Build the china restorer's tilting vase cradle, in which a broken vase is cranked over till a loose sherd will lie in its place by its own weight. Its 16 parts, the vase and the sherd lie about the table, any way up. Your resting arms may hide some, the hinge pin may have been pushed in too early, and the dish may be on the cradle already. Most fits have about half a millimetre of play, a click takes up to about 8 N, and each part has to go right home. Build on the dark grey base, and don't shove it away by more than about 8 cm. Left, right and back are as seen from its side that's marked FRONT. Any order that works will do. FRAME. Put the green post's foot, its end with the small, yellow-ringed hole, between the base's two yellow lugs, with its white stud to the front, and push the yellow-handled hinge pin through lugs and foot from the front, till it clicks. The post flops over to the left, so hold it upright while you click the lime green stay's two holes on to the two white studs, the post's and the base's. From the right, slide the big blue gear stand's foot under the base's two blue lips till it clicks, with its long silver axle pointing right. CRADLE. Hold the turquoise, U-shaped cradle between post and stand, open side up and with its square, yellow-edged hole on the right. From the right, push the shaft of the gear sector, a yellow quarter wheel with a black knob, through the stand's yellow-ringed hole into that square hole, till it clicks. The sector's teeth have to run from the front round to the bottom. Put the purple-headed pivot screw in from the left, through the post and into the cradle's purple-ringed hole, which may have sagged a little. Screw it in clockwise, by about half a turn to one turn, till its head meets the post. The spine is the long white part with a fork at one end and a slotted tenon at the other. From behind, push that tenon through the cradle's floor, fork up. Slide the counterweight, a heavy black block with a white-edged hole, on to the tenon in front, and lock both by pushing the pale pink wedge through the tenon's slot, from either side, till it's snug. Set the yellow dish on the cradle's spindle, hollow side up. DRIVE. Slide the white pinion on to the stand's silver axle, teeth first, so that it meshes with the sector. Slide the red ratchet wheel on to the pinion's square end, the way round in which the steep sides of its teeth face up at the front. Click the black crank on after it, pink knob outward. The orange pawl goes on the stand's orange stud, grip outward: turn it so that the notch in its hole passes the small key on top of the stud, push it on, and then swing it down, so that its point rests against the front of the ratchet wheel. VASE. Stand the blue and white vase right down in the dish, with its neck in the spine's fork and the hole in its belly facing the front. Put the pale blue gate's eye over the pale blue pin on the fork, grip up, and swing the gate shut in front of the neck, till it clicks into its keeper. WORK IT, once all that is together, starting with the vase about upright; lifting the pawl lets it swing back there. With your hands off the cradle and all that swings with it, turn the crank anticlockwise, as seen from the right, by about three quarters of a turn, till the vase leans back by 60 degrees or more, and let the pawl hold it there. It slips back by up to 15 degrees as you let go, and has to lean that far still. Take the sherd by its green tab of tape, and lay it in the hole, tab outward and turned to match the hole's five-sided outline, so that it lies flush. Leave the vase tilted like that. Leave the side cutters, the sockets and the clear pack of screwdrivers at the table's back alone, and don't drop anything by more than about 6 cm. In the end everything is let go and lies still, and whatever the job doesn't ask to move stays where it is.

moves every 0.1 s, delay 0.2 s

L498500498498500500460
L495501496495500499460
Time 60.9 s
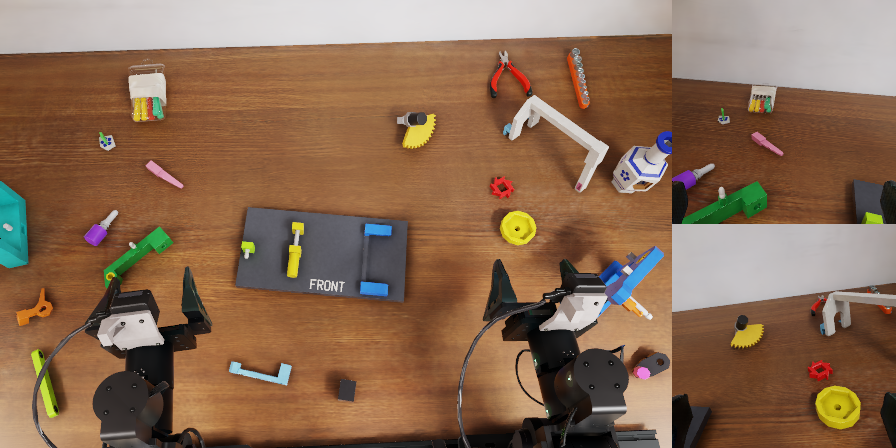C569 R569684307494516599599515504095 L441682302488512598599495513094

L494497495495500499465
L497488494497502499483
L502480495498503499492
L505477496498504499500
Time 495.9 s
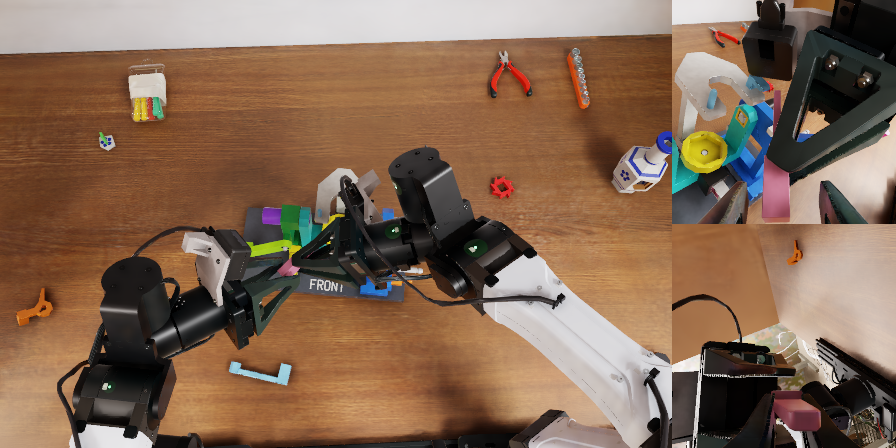C569 R490668301409540493541589481013 L489668300582528549557460428036

L500504503
L499503502
L499502502
L499502502
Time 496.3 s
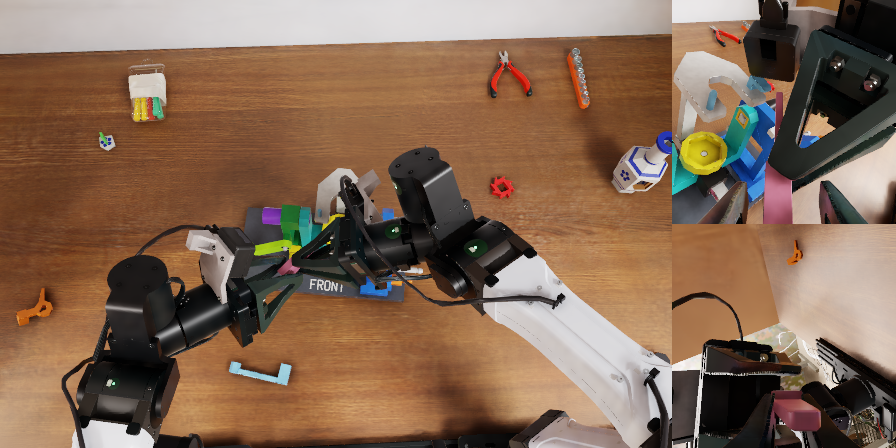C569 R490668301409540493541589481013 L489669301582529550557460429036

L499502502
L499501501
hold
hold
hold
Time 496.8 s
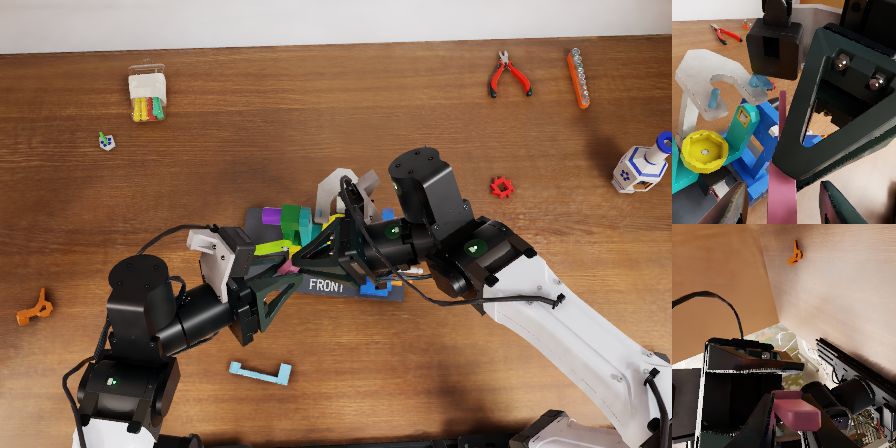C569 R490668301409540493541589481013 L489669301582529550558459429036

L499500501500499500464
L498500502500499500464
L498500501500499500489
L499500501500500500489
L499500500501500500489
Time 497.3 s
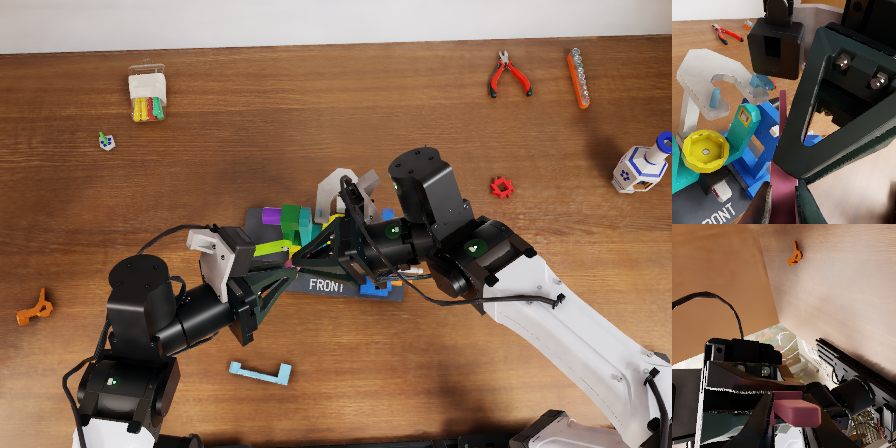C569 R490668301409540493541589481014 L489669301582529550558459429011

L499500500
R500500499500500500524 L500500500
R500500499500500500524 L500500500
R500500499500500500518 L499499500
L499499500
L500499500
hold
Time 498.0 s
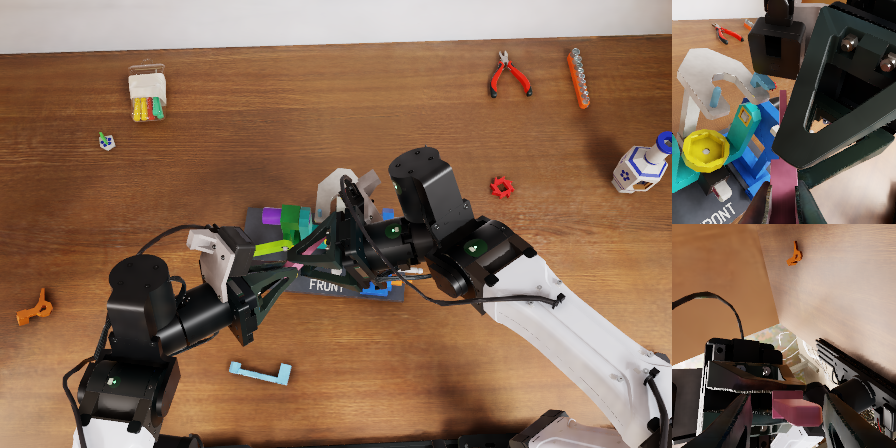C569 R490668301409540493541589481036 L489670301581529550558459430011

R504499500
R508497500
R513494500
R515490500
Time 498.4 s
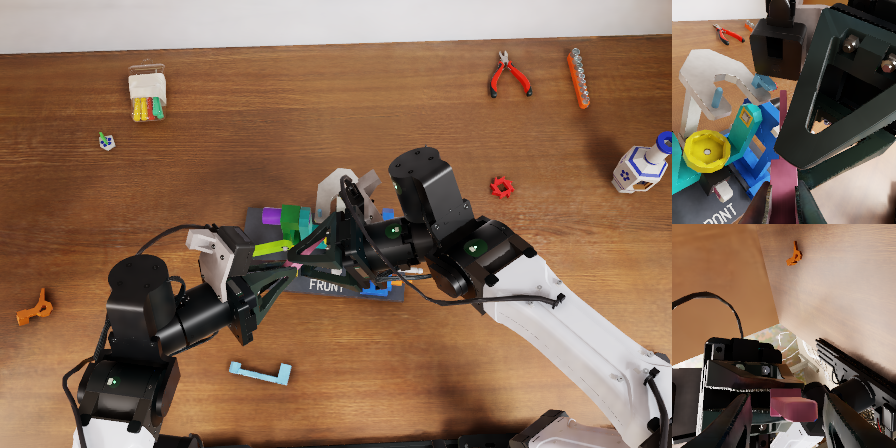C569 R490668301409541493541589480036 L489669301581529550558459430011

R510487499504498503500
R509484498505497504500
R509484497504497503500
R510484498504498503500
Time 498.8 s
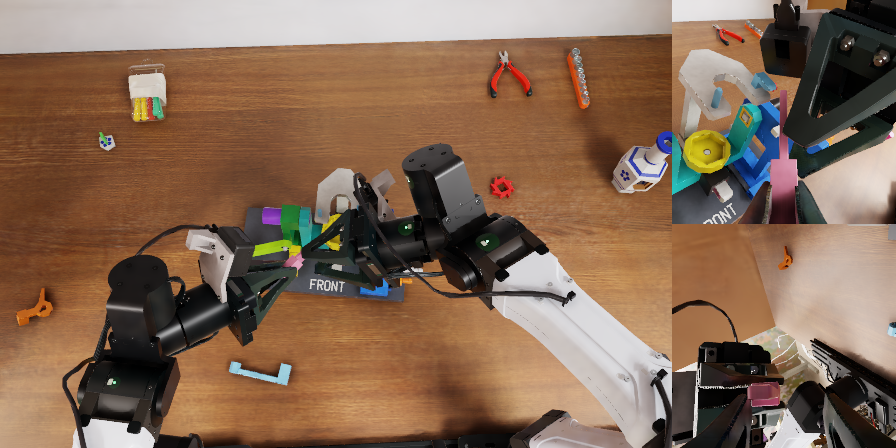C569 R494669302410542494543587477037 L489669301581529550558459430011

R508483498505498504500
R508484497504497504500
R508485497504497503500
R507485497504497503500
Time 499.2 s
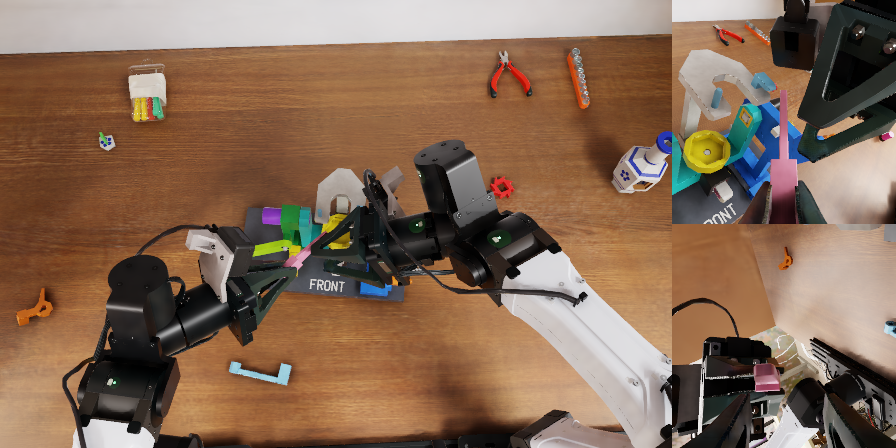C569 R497668303410542494543587477037 L489669301581529550558459429011

R504486497504498503500
R502487497504498504500
R501488497504498503500
R501489497503498503500
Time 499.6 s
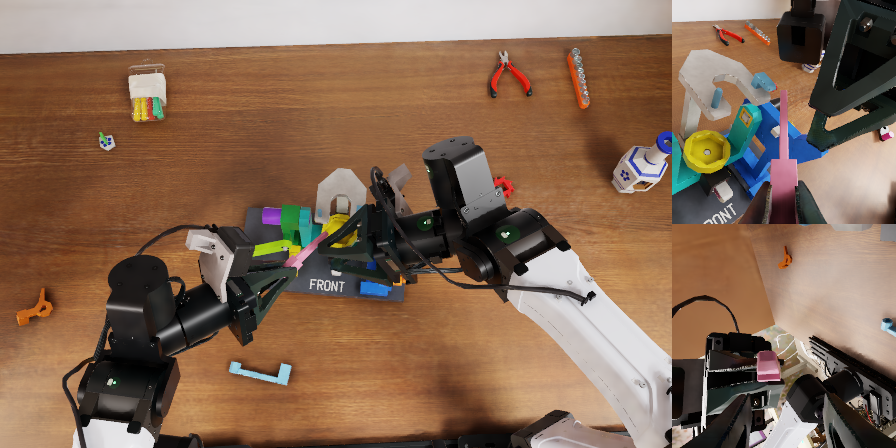C569 R499667303410543494543587477037 L489669301581529550558459429011

R501490497503498503500
R501490497503498503500
R501491497503498503500
R500494498
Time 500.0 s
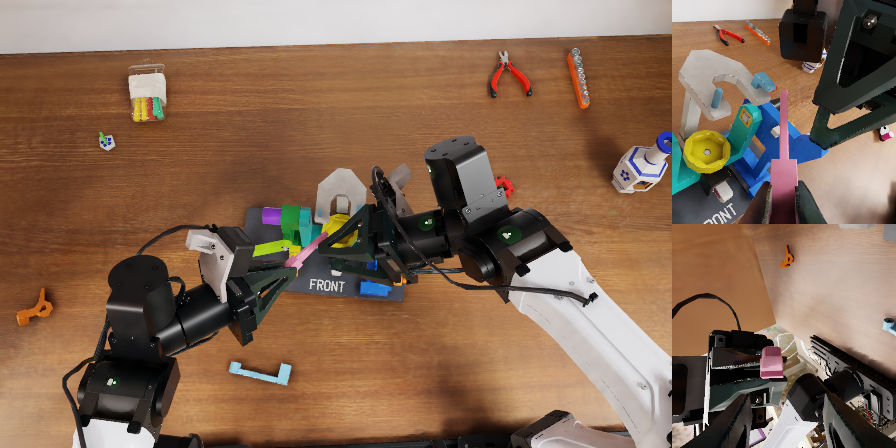C569 R499666303409542494542588478037 L489669301581529550558459429011

R500497499
hold
hold
hold
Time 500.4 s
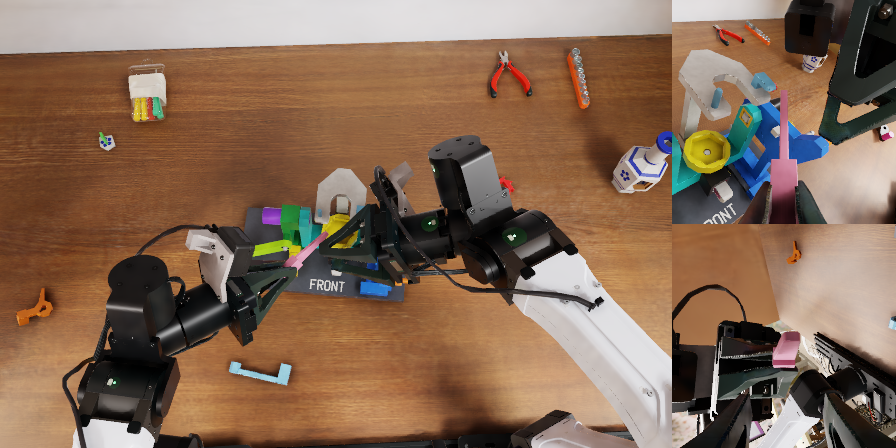C569 R500664302409540493540589481037 L489669301581529550558459429011

hold
R512500506505499499500
R525500511511498498500
R526503515519495497500
R519507516525492497500
R514512515527490497500
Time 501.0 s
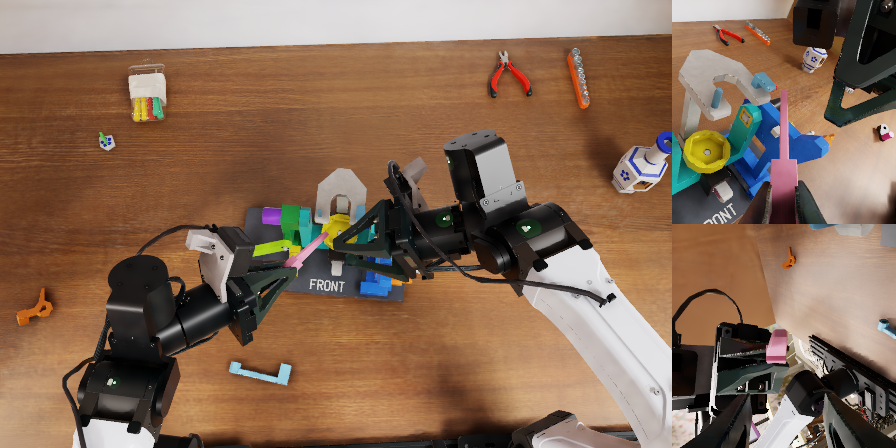C569 R505664304409542495542589483037 L489669301581529550558459429011

R514518516526489496500
R514521515525489494500
R514521516526489494500
R515520515526489493500
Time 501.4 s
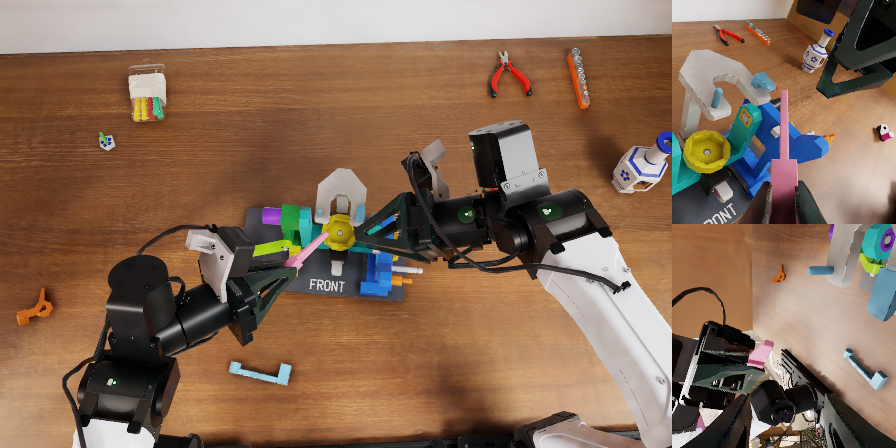C569 R511665309411545500544589510037 L489669301581529550558459429011

R516521515526489493500
R516522515525488492500
R516523514525488492500
R516523513524487491500
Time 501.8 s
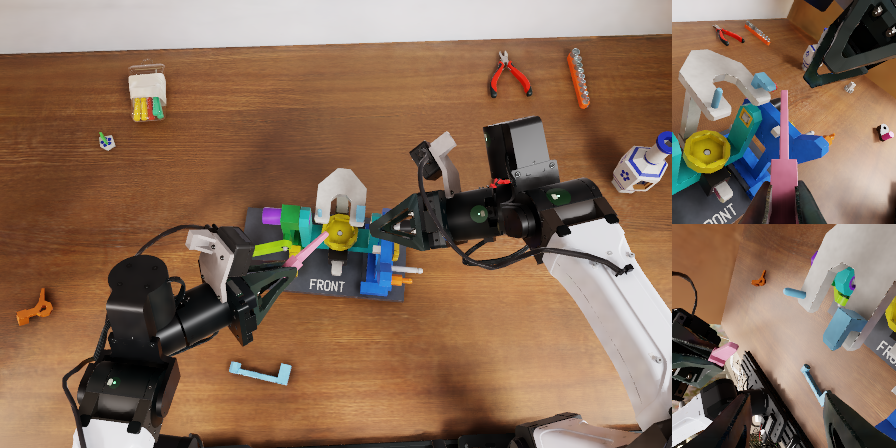C569 R516668313412548503546581537037 L489669301581529550558459429011

R517523512524487491500
R517523512523486491500
R518524511523486491500
R518523511523485491500
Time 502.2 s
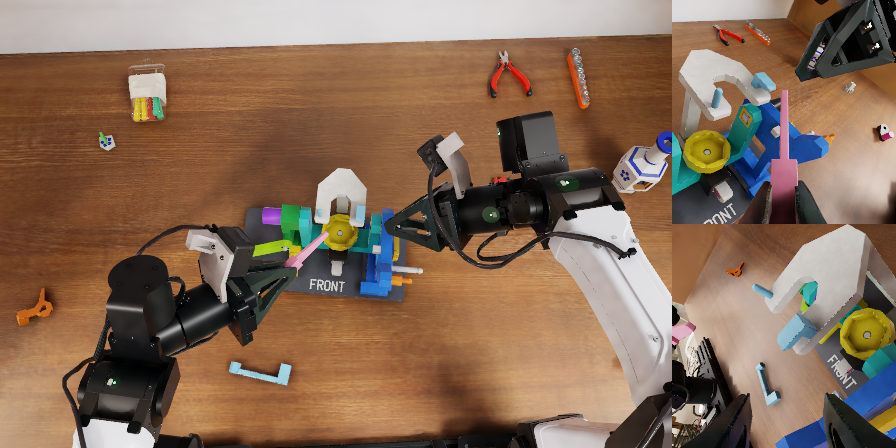C569 R522673317415553506545566561037 L489669301581529550558459429011

R518523509522484491500
R517523508522484492500
R517524508522483492500
R518524506520483492500
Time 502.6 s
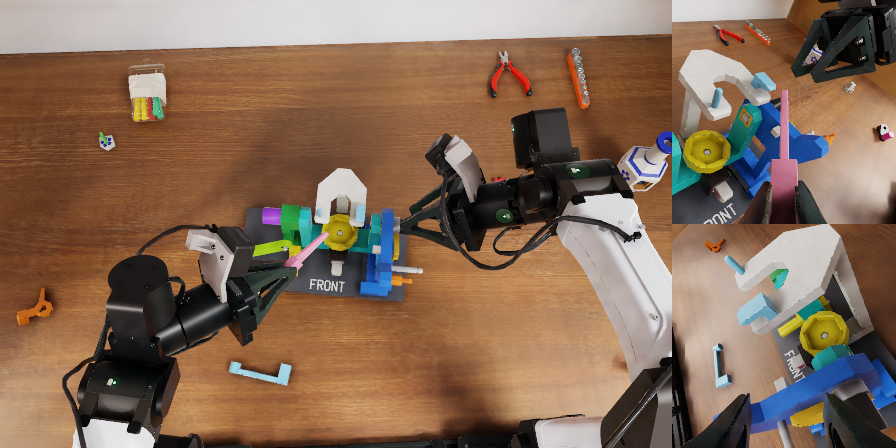C569 R527677320418557508539546580037 L489669301581529550558459429011

R518524506520483491500
R517524505520482492500
R515523504518483492500
R511520502513486494500
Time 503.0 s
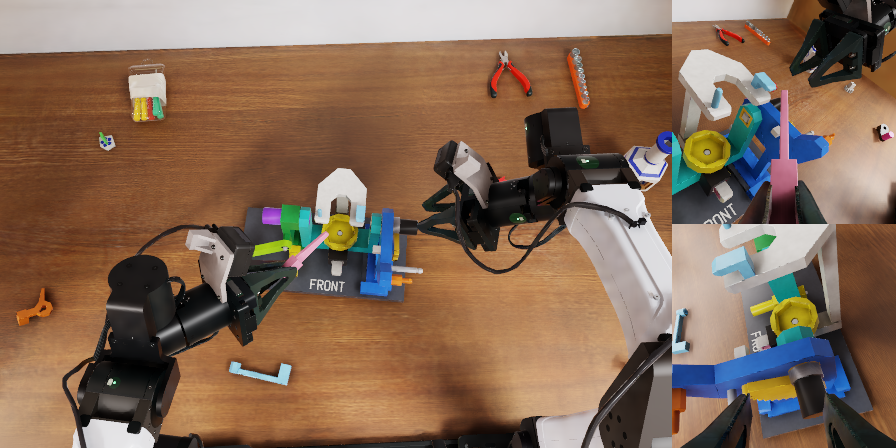C569 R533682322421560509528523593037 L489669301581529550558459429011

R505519501509490495500
R500519500505492496500
R498520499502494497500
R497522499501495497500
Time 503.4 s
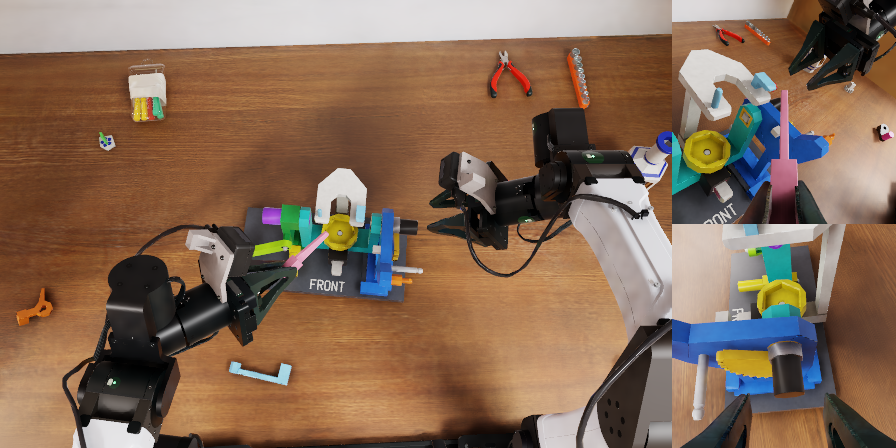C569 R536685324423563509516506599037 L489669301581529550558459429011

R497523498500495497500
R496525495499495497500
R495525493497496497500
R495523491495497498500
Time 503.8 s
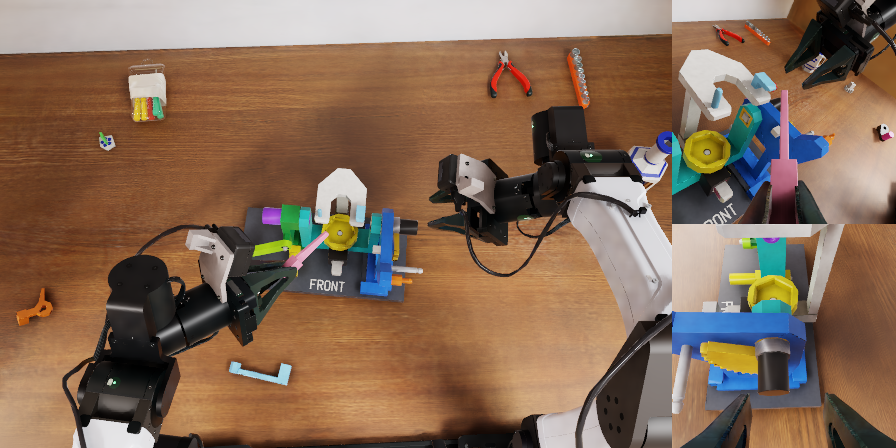C569 R537686326423563511512497599037 L489669301581529550558459429011

R496523490493498498500
R496522490493499498500
R496522490492499499500
R496522489492499499500
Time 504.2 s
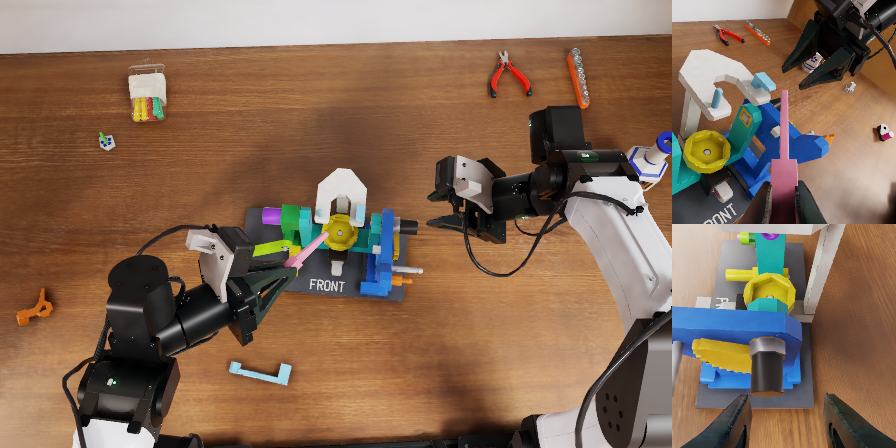C569 R536686326424564511510494599037 L489669301581529550558459429011

R498517492493499499500
R499509495496500499500
R500503498
R500501498
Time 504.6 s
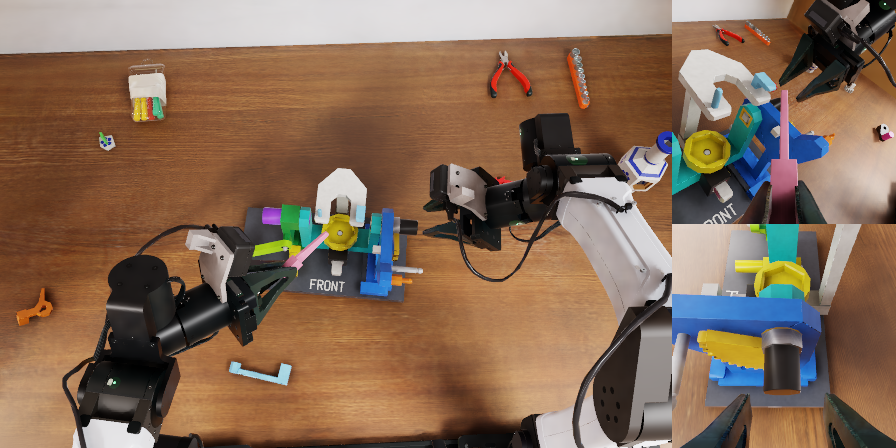C569 R535691324424565507509499600037 L489669301581529550558459429011

hold
hold
R497502499
R495504500
R492506501
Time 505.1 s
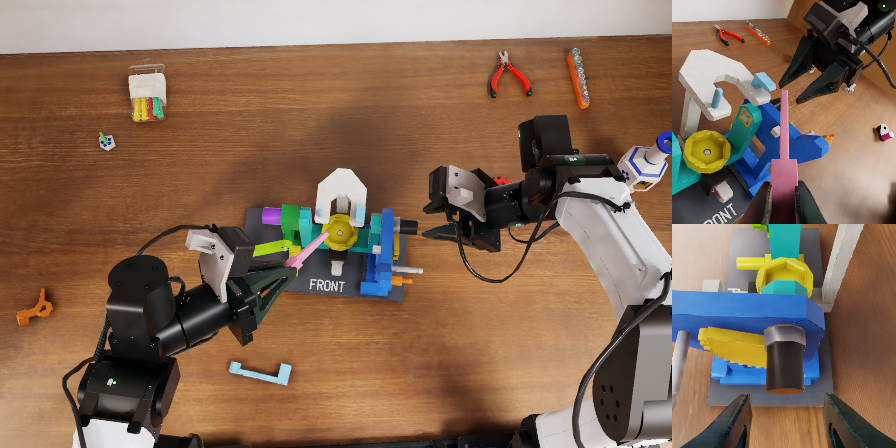C569 R535692324424565506509500600037 L489669301581529550558459429011

R491507502
R492508501
R493508501
R494507502
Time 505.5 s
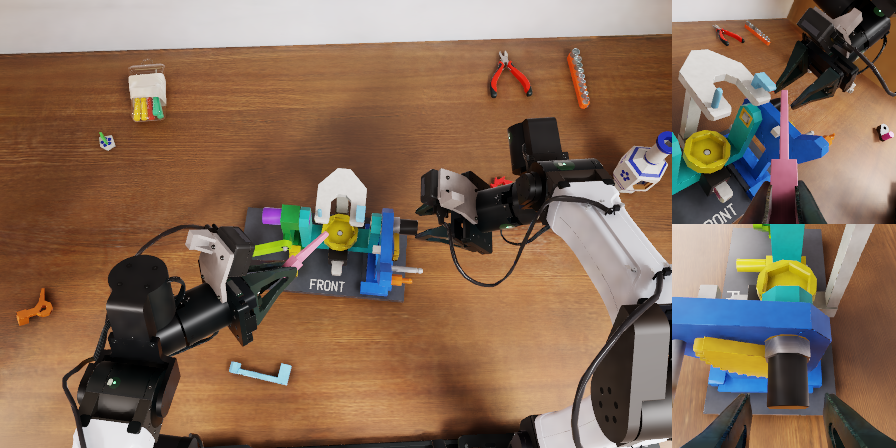C569 R533694324424565506508500600037 L489669301581529550558459429011

R493507502
R494507501
R494506501
R496505501
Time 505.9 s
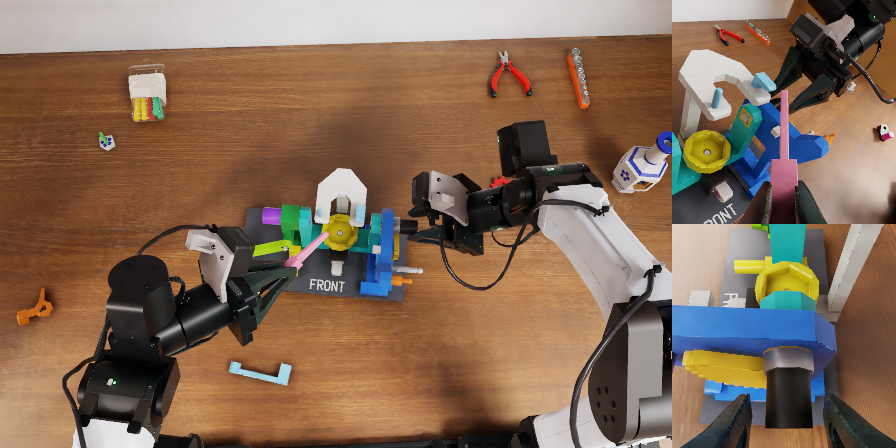C569 R530696324424565506508500600037 L489669301581529550558459429011

R496504502
R498504502
R499503502
R500502501
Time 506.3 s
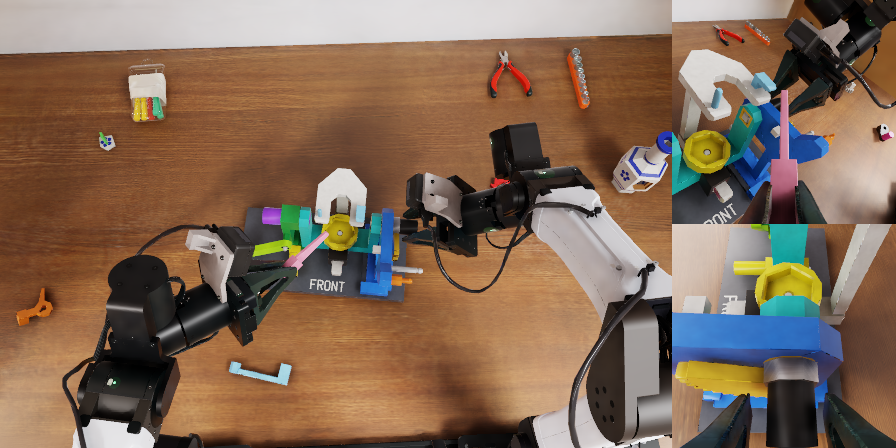C569 R529697324424565506508500600037 L489669301581529550558459429011

hold
hold
hold
hold
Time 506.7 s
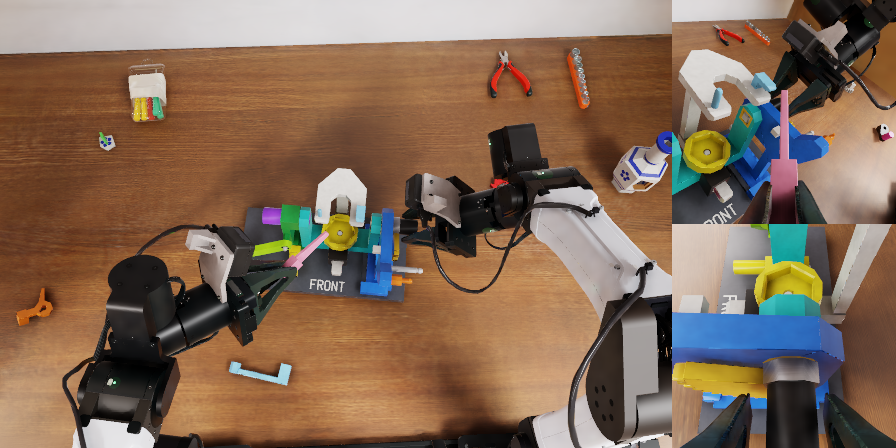C569 R529698324425565506509501600037 L489669301581529550558459429011

R500500501500500500472
R500500501500500500472
R500500501500500500487
R500500500500500500488
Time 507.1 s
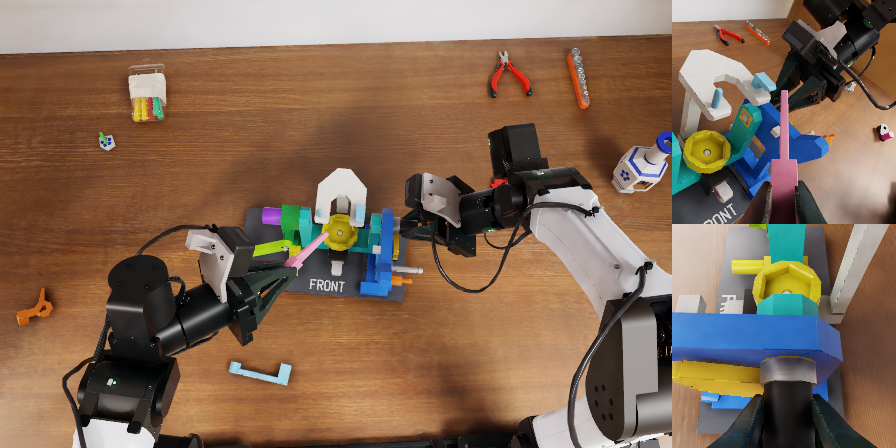C569 R529698324425565506509501600022 L489669301581529550558459429011

R500500500500500501488
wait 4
R497498499495499502490
R495496499489498504490
R496495500484499504490
R497495501481499504490
R497496501480499504490
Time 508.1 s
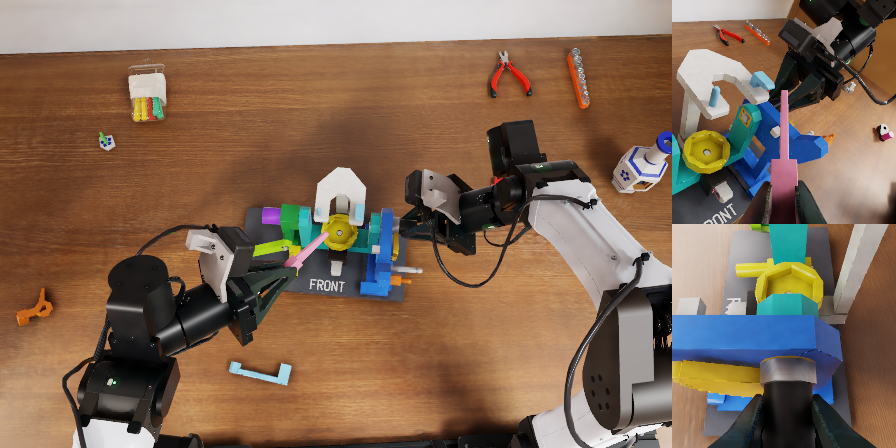C569 R528698324424564501509508599022 L489669301581529550558459429011

R497496501480499504490
R497496501481499504490
R497496502481499504490
R497496502488499504490
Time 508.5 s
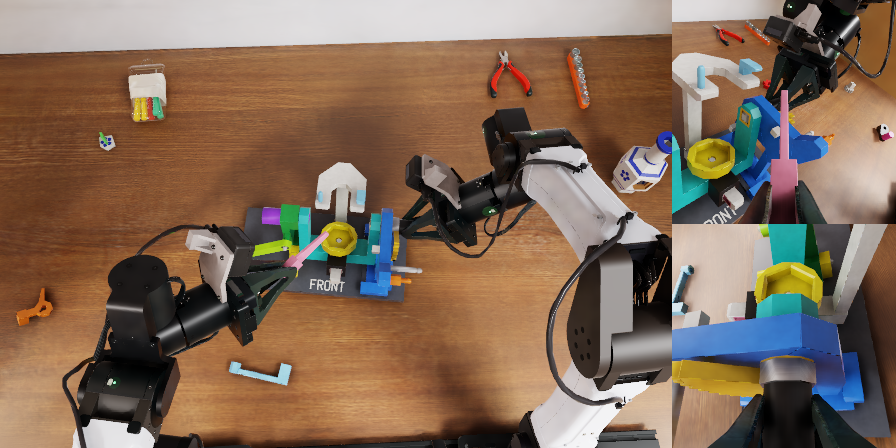C569 R528697324422561486509534594022 L489669301581529550558459429011

R497496502496499503490
R497496502
R498496502
R497496502
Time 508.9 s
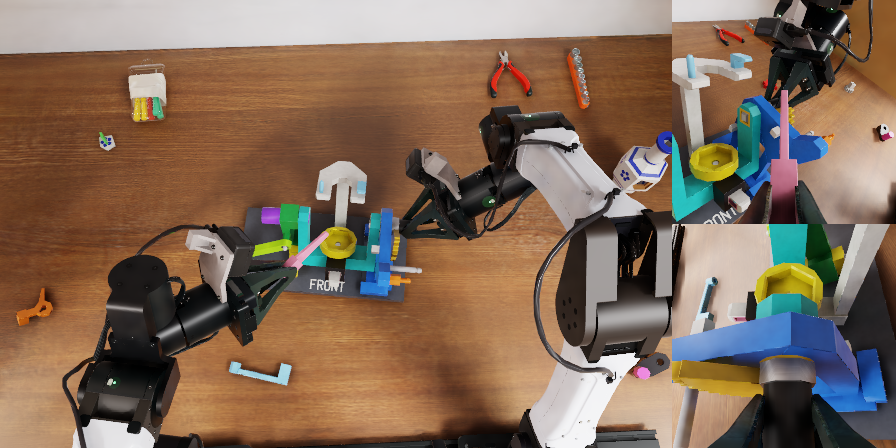C569 R528697324421557477508547588022 L489669301581529550558459429011

R497496502
R498497502
R498497502
R498497502
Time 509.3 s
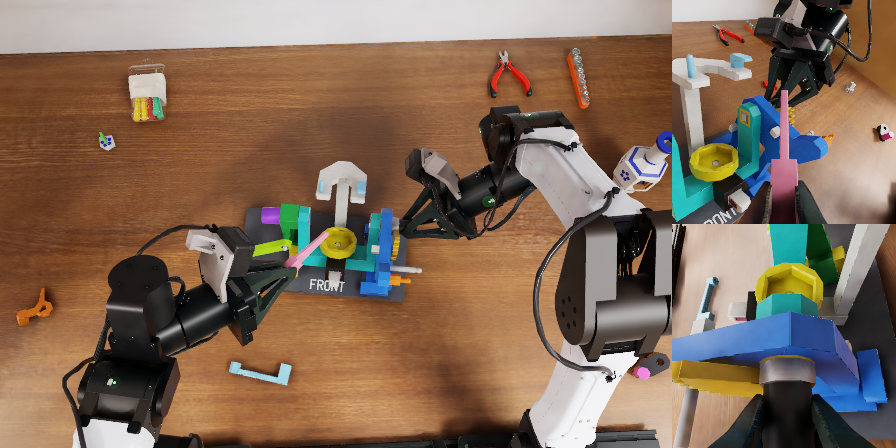C569 R528697324421556477508547588022 L489669301581529550558459429011

R498497502
R498497502
R498497501
R498497501
R498497501 L507503497501501502490
R498497501 L514507494502503504490
R498497501 L505502495506505510490
